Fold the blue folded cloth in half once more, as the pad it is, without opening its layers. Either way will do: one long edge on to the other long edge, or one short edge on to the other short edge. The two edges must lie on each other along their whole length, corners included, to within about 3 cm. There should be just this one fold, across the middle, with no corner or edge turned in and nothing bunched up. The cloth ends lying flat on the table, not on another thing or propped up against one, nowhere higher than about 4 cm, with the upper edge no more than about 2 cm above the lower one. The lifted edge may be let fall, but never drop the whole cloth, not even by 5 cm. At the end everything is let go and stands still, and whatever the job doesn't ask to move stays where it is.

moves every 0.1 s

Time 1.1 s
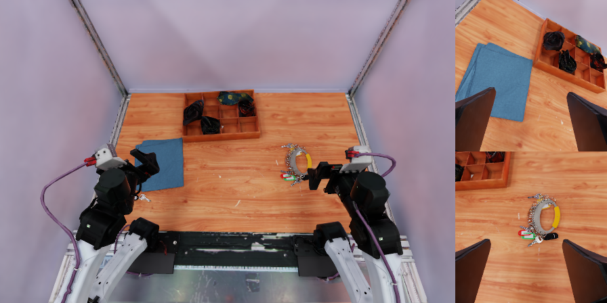C559 R566675340486532594599512510089 L425672347486523596589460522088

L496504504498501500500
L492508508495502501500
L484517516490504502491
L486523523487511502491
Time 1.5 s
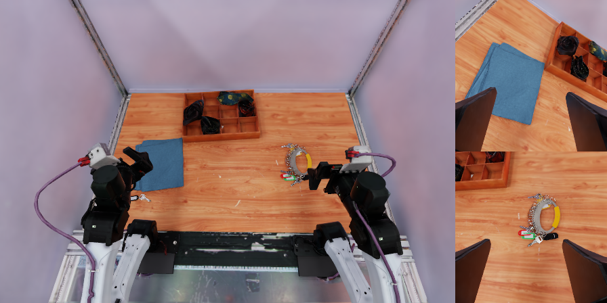C559 R566675340486532594599512510089 L418674348478527594586460532086

L495523526487517502493
L499521529488522502493
L500516530490524503493
L492512529492519504495
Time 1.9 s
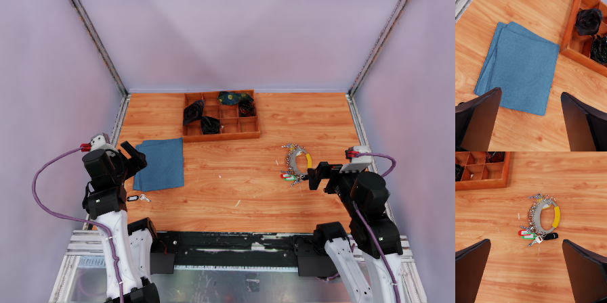C559 R566675340486532594599512510089 L412687355487550586588465533074

L484510530492516505493
L482506532494516506493
L480499531496514507495
L477502531496513508492
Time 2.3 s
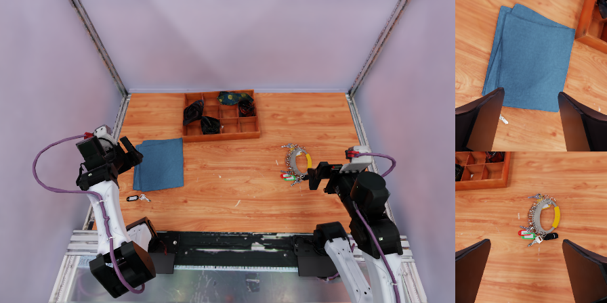C559 R566675340486532594599512510089 L407695361496563577590468530067

L477506530494513508493
L479504527496512508495
L478508526494512508493
L478513525492512507493
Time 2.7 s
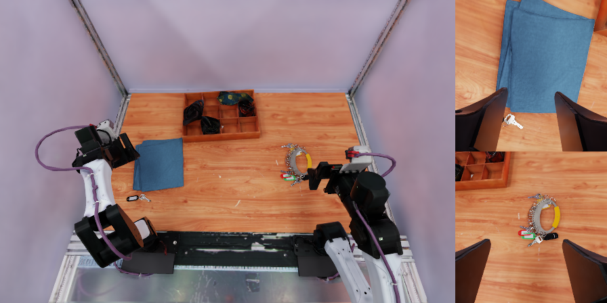C559 R566675340486532594599512510089 L401704368503575566593474525057

L481509521494510507495
L483517517491510506493
L485523512488510506493
L487517511490508506495
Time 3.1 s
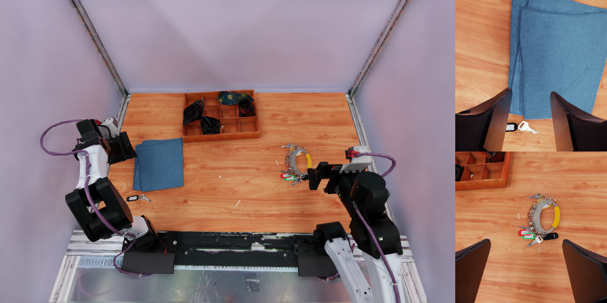C559 R566675340486532594599512510089 L396713373506583556596479521048

L490520508489508506493
L494518504489508506493
L495516505490509505495
L495512505492507504500
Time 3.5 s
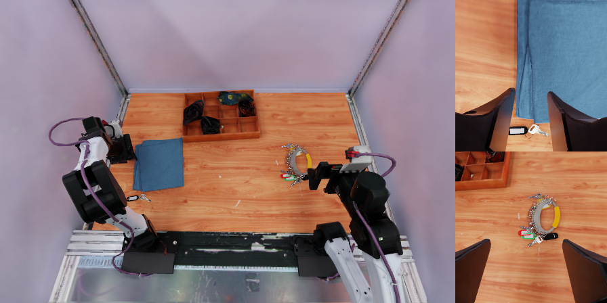C559 R566675340486532594599512510089 L394721374507589545597484518041

L495510503493506504495
L497506503495506504495
L497504505496506504500
L497504505496505503500
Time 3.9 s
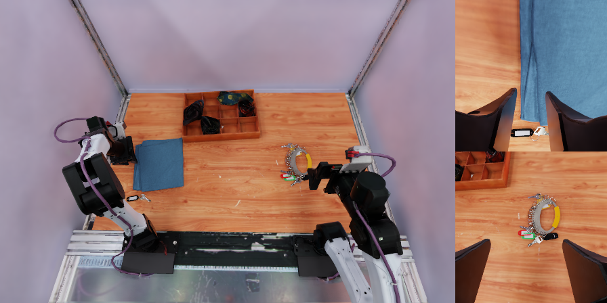C559 R566675340486532594599512510089 L394725374507592538598487515037

L497503504496504502500
L498500504497504502500
L499500504497504502500
L499501504497504502500
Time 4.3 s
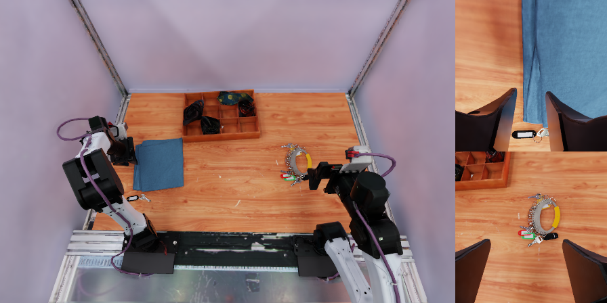C559 R566675340486532594599512510089 L393727374507593535598488515037

L499500504498504502500
L499498503499504502500
L499495503500503501500
L500494503500503501500
